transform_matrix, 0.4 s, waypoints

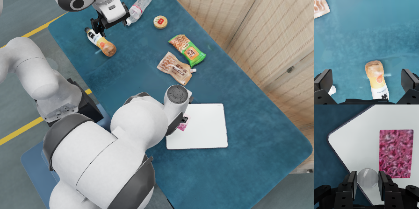R 365 -134 70, 2 0 -100, 42 -91 1, 27. L 331 245 323, 1 1 -100, -100 2 -1, 85. Camera 172 -295 1089, 16 24 -96, 83 -56 0
right matrix: 0.906 0.422 0.016 0.365 0.422 -0.906 -0.003 -0.134 0.013 0.010 -1.000 0.070; gripper: 0.027
left matrix: -0.023 -1.000 0.009 0.331 -1.000 0.023 0.015 0.245 -0.015 -0.009 -1.000 0.323; gripper: 0.085

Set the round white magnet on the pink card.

right matrix: 0.896 0.445 0.000 0.397 0.445 -0.896 0.004 -0.162 0.002 -0.004 -1.000 0.054; gripper: 0.000
